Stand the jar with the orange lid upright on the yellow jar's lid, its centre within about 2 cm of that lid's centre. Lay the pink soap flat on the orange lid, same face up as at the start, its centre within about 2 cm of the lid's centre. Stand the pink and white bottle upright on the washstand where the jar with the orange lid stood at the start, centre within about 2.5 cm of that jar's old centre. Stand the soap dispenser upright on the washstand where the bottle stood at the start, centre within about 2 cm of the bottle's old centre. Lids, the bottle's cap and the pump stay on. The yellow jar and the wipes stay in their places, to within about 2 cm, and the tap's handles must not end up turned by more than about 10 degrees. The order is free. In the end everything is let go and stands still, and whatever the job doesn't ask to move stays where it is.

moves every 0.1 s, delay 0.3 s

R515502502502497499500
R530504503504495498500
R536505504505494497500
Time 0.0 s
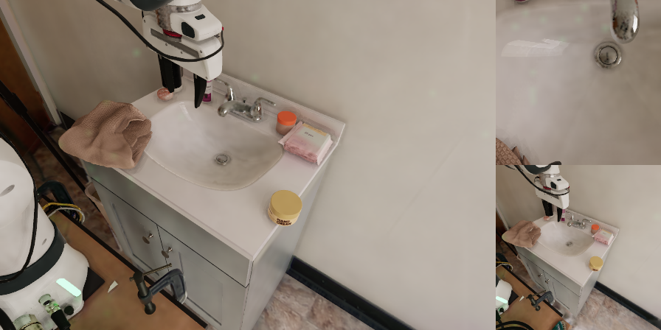C544 R468598405498600507580505440082e413482313

R545507505507491496500
R549507506508489495500
R552507508509488494500
R541505507507491496500
R540505509508491496500
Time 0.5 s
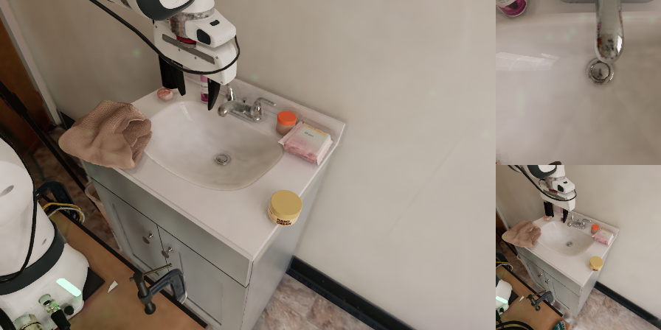C544 R479600406501599513584506447082e416483314

R542505511509489496500
R547505511511488495500
R551508510511487494493
R553509511511487494493
R552510512510486494500
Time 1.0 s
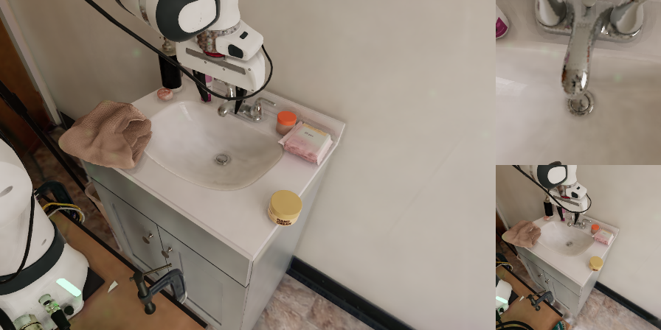C544 R494603407505597524591506459082e422483319

R552511515510487494495
R553512517510487494495
R552512517509489494500
R543510516507491494500
R538509515504494496500
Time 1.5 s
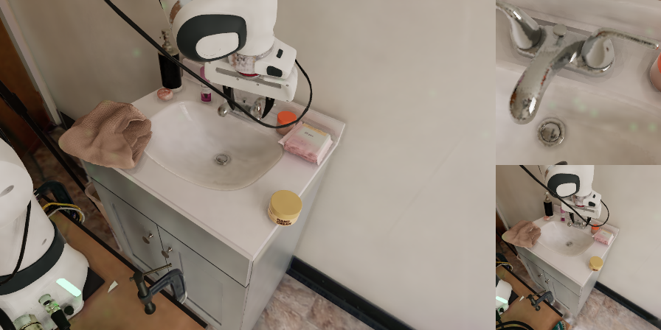C544 R511607407506592538597504475072e429485326

R534507514503496497500
R531505512503498498500
R527503511503498498500
R523503509503498499500
R519502509503498500500
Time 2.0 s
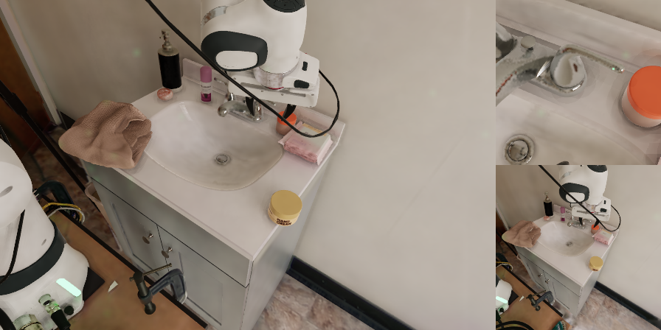C544 R523611411507590543599501483072e437489335

R516501509502498500500
R515500509502498500500
R514500509503498500500
R514500508503498501500
R511500507503498501500
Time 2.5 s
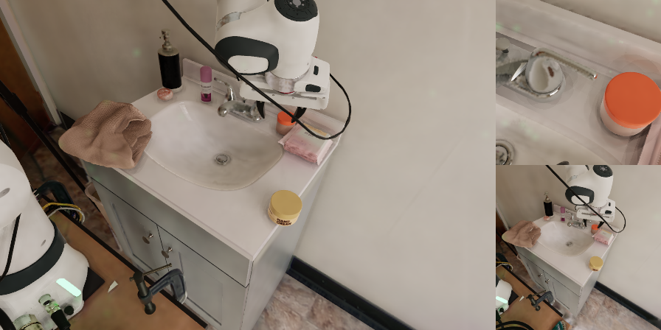C544 R529613412508590544599499484072e440491339

R509499507
R506498507
R504497507
R503496507
R503496507
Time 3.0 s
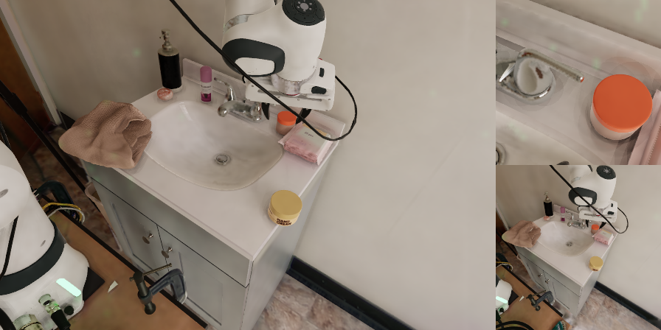C544 R532614412508589544599499485072e442492340

R503497506
R503498504
R502500502
hold
hold
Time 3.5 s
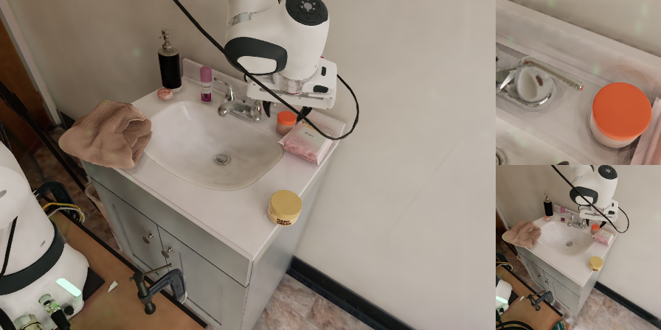C544 R533613414507588546599500486072e443492341

hold
hold
hold
hold
R502503507500502500500
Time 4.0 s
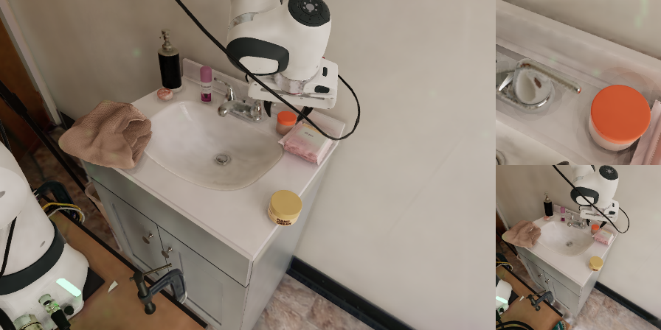C544 R533614414506588546599500486072e444493342

R505506516500504500500
R508511523500506500500
R511516528499508500500
R513519528499508499500
R513521526499506499500
R510516519499505499500
R509514516499504499500
R508511513499504498500
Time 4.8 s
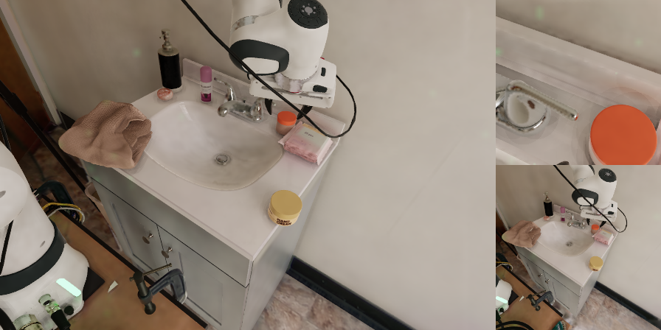C544 R535618422507588547598501483072e446496346

R507508512499504498500
R506508510499504498500
R505508509499504499500
R505508509500504499500
R505508508500504498500
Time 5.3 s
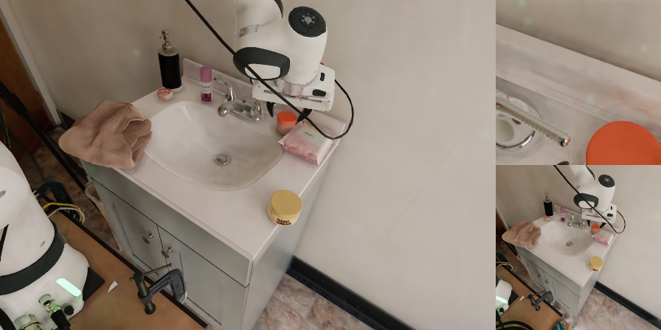C544 R536622426507588546598501482072e450500351

R505508508500503498500
R504506506499503498500
R504505505499502498500
R504502503499502498500
R504501502499502498500
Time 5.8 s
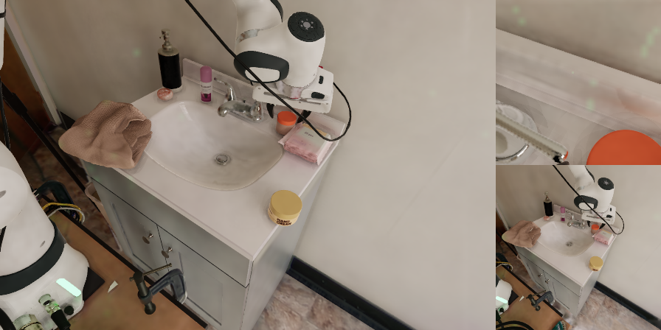C544 R537625429507588546598502481072e451502352

R504501501499503498500
R503501501499503498500
R502501501
hold
hold
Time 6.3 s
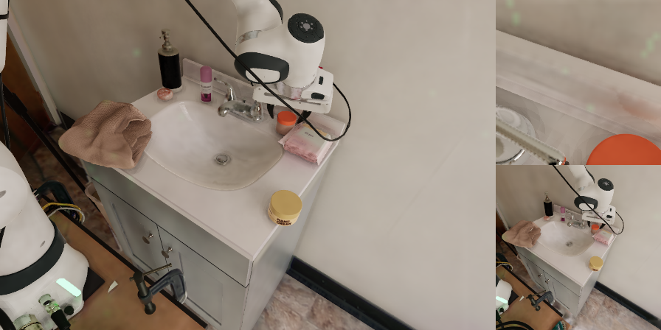C544 R538626429508588546598501480072e451503353

hold
hold
R501500498
R501499498
R501500498
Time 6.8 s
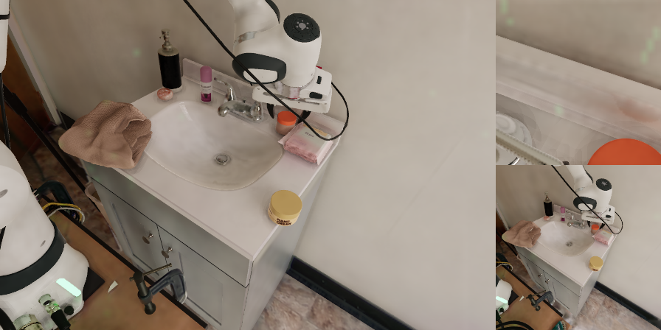C544 R538626430510588546598500478072e451503354

hold
hold
hold
hold
hold
R499500500500499500473
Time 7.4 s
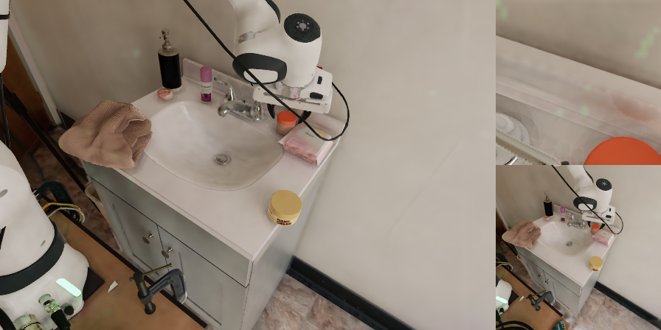C544 R538626429510588546598500478072e451503354

R499500500500499500473
R499500500500499500486
R499500500500499501490
R499500500500500501490
R499500500500500501490
R497495497
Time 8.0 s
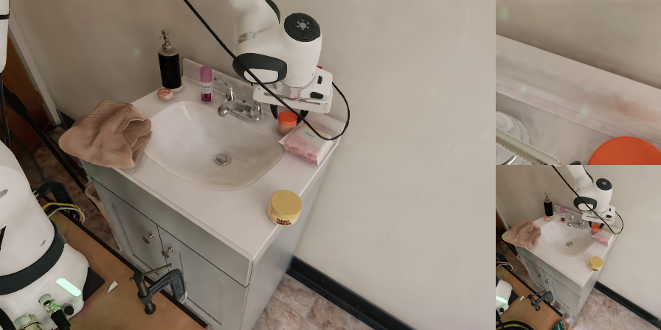C544 R538626429510589545598499479055e451503353

R494490494
R490481489
R485472484
R478459478
R470449473
R471456477
R475467482
R480481487
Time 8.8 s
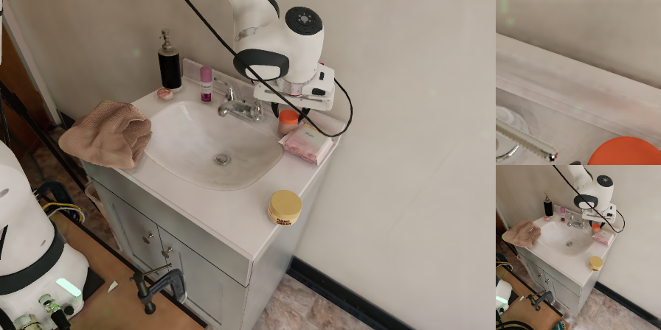C544 R537620426511589544598499479055e449500351

R485490491
R489495494
R491494496
R492493497
R494492497
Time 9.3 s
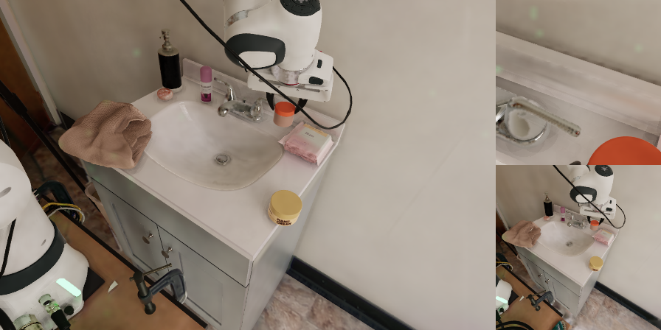C544 R533614422510589545598500479055e444494345

R496493498
R498496498
hold
hold
R502502501
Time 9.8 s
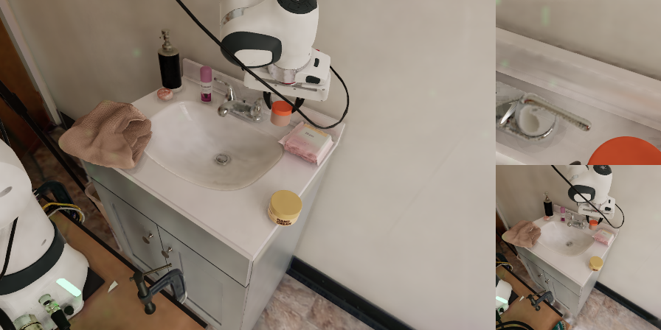C544 R531612422510589546598500479055e442493343

R502502502
R502502502
R502502502
R503502502
R503502502
R502502502
R503502502
R503502502
R503502502
R503502502
R503501502
R503501502
R502500501
hold
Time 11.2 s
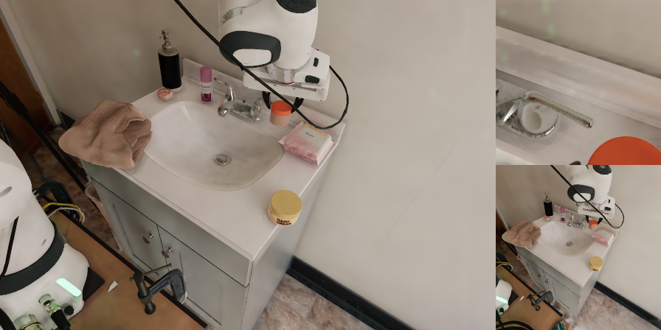C544 R531612421509589545598500479055e442493343

hold
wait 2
R499496486
R499493472
R497490458
R493488448
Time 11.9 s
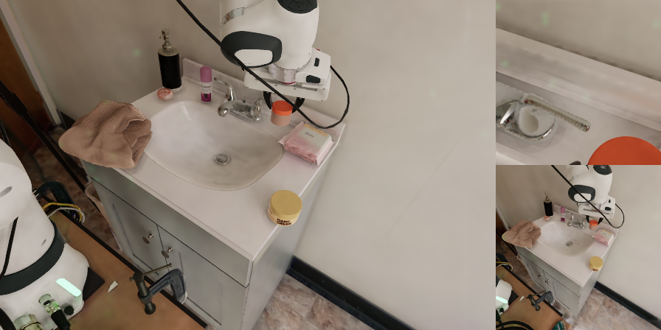C544 R532612421510589545598500478055e442493342

R488485447
R484484445501497499490
R482484445502496499490
R481485444502496499490
R481487444501496500490
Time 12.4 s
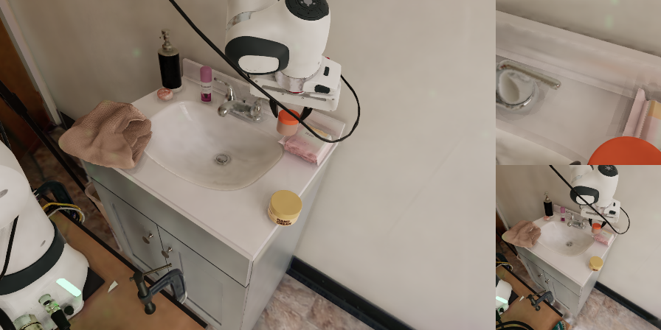C544 R535611406511589544597500476055e441491337

R482487444501497499490
R482488445501497499490
R482490446502497499490
R482491446502496499490
R482491447502496499490
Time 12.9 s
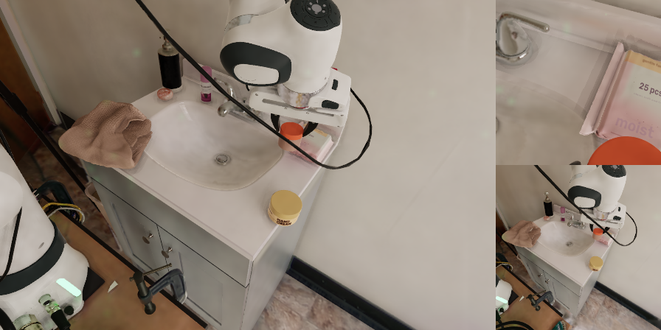C544 R534609389511589544597500476055e437487328

R483493447502496499490
R483494448502497499490
R483495450502497499490
R483498455502497498490
R483500462502497498490
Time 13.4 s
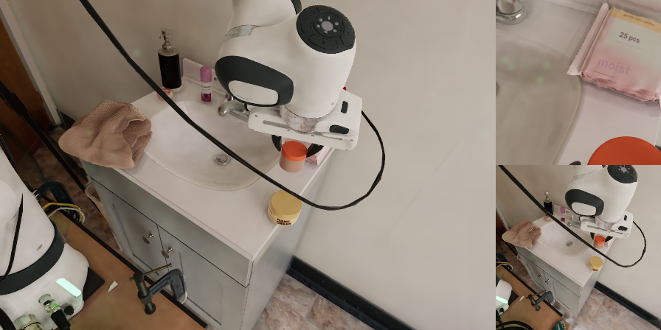C544 R533608370510589544597501476055e433485321

R483501469502496498490
R484501477502496498490
R485502484502496498490
R487503489503497498490
R487504493503497499490
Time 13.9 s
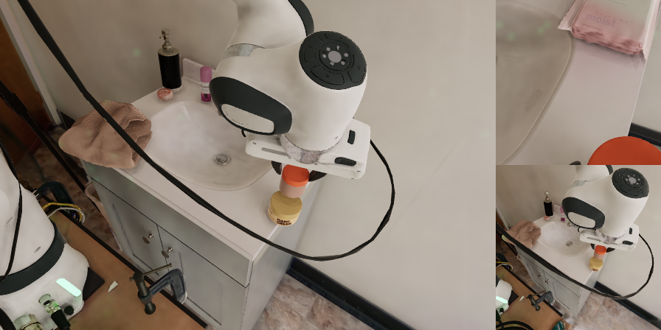C544 R532611355510590543597501476055e432484316

R488504495503498499490
R490505496503498498490
R491504497503498498490
R492506497503498498490
R493508498503499498490
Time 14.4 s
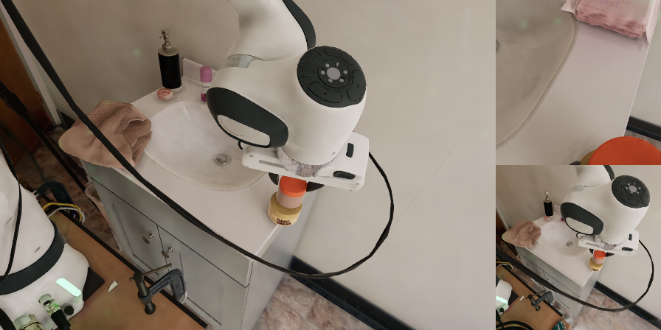C544 R531613352509590543597501478055e432484316

R494508498503499498490
R494507499
R495506499
R495504499
R496503499
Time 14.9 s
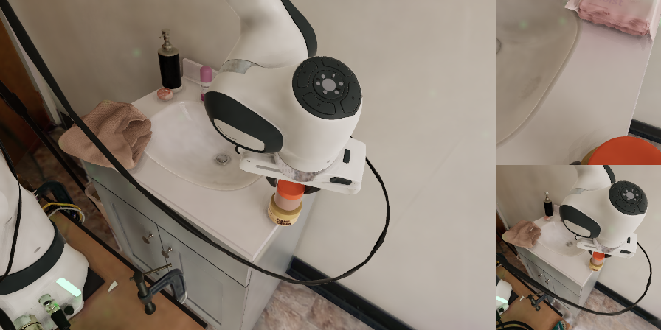C544 R530614351509589545598501478055e432484316

R496502499
R496502499
R497502498
R498501498
R498501498
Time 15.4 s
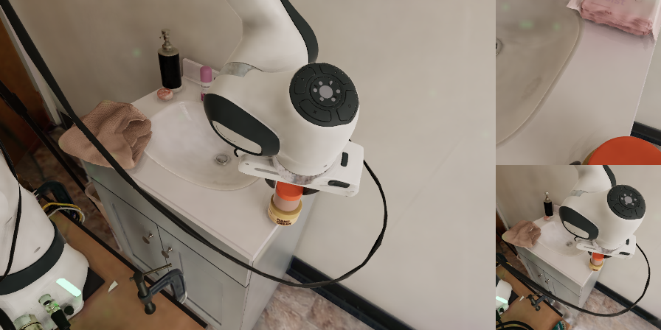C544 R529615351509588546598501479055e432484316

R498501499
R497501499
R497501499
R497501499
R497500499
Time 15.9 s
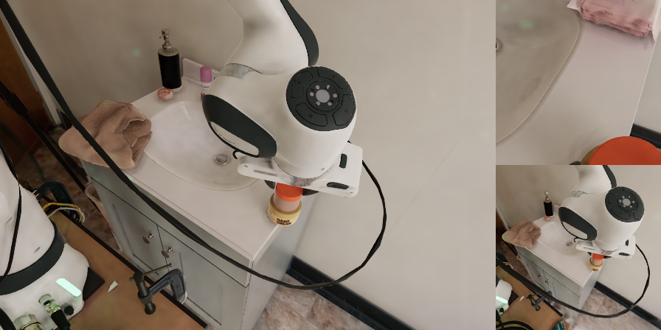C544 R529615351510588546598500479055e432484316

R497500500
R497500500
R497500500
R497500500
R498500500
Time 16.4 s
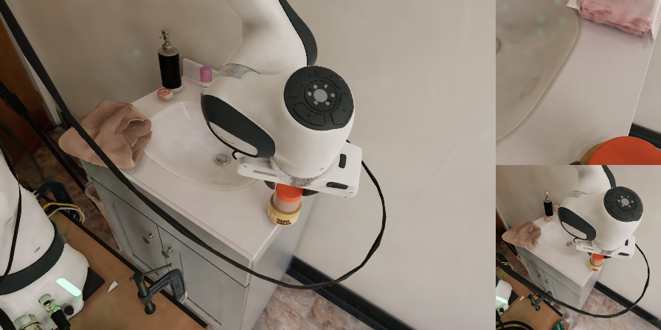C544 R529615351510588546598499479055e432484316

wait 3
R499498502
R499495502
R497495504
R495494506
R496494506
R496496506
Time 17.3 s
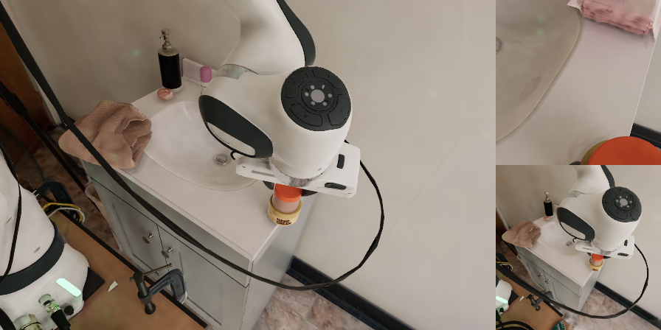C544 R529615351510588546598500479055e432484316

R498497505
R500498504
R501499503
R501500502
R501500502
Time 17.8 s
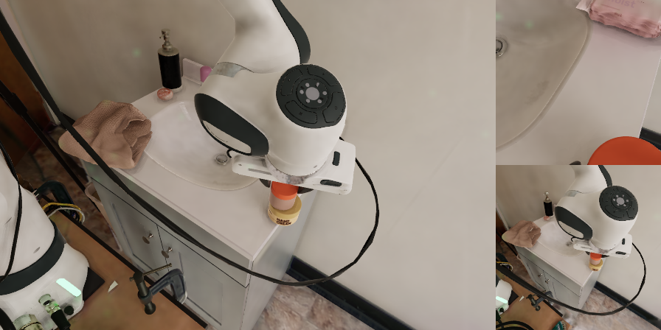C544 R527615352510588546598500480055e431484315

R502500502
R502500502
R502500502
R502500502
R502500502
R502500502
R502500502
R502500502
R502500502
R502500501
hold
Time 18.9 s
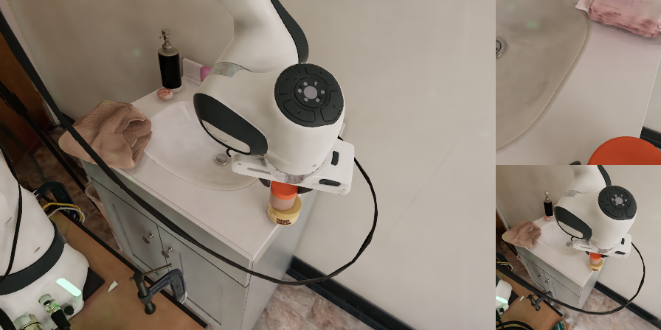C544 R527615352510588546598500479055e431484315

hold
hold
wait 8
R501500500500500500527
R501500500500500500527
R501500500500500500519
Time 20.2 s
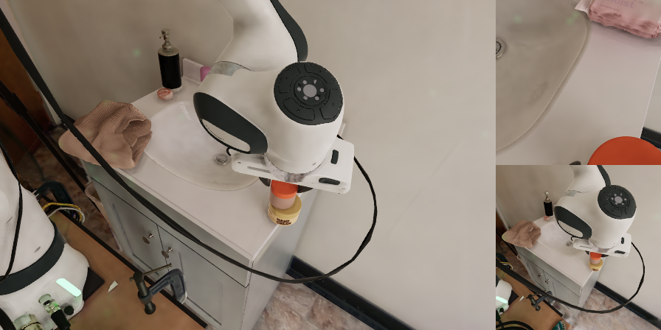C544 R527615353510588546598500479059e431484315

hold
hold
hold
hold
hold
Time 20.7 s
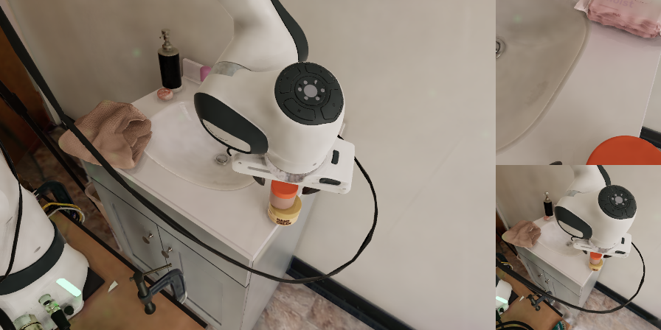C544 R527615353510588546598500479081e430484315

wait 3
R499491499
R498482498
R493468503
R487455509
R478455521
R471460531
R465470536
R467482526501500500500
R467489526
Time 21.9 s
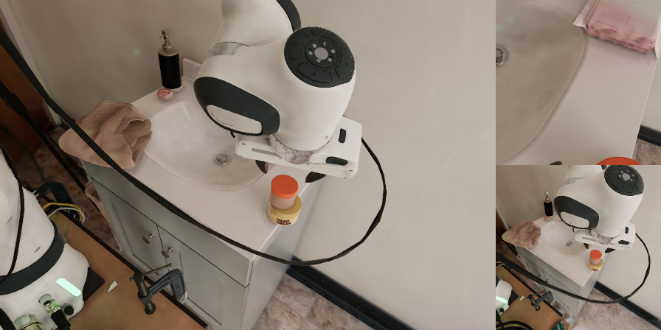C544 R527605358510589545598500478081e426483312

R468493527500502499500
R467494532500503498500
R471494527500502497500
R470494529500502497500
R469493530500503497500
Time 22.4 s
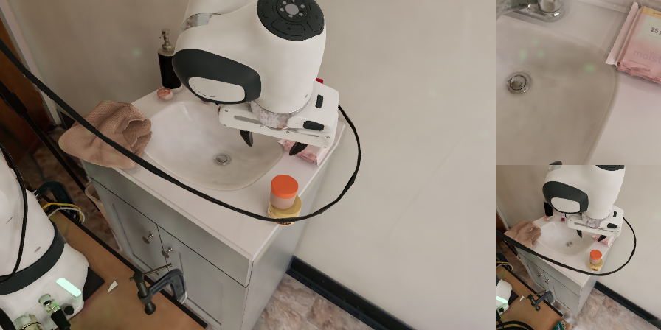C544 R518602371508589545597503477081e420483310

R467493533501504497500
R471493527501503497500
R471494527501503497493
R471494528501504497493
R469494532502504497500
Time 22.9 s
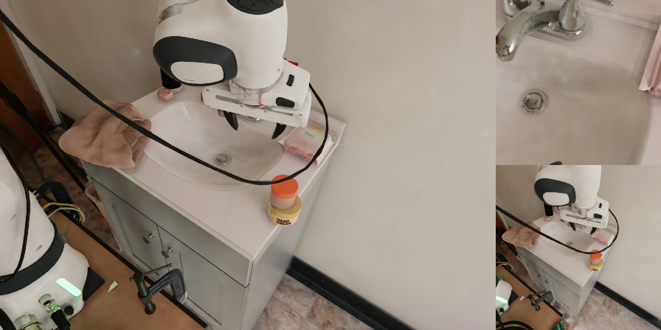C544 R509602385509589544597502475081e418483312

R473494526502503497500
R473495527502503498495
R473496527501504498495
R472497532501505498500
R476499526501504498500
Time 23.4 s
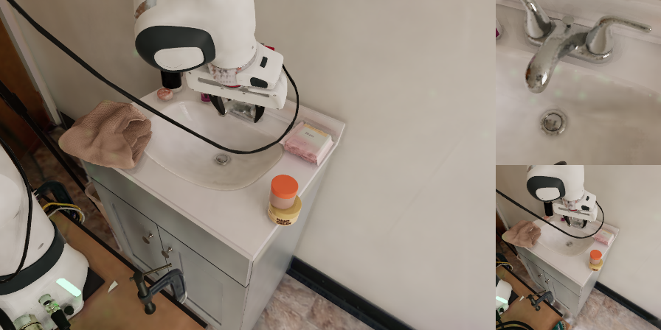C544 R501602397511589544596501473073e416482314

R477501527500504498494
R479503528500504498494
R479503533499504497500
R483503529499503497500
R484502533500503498500
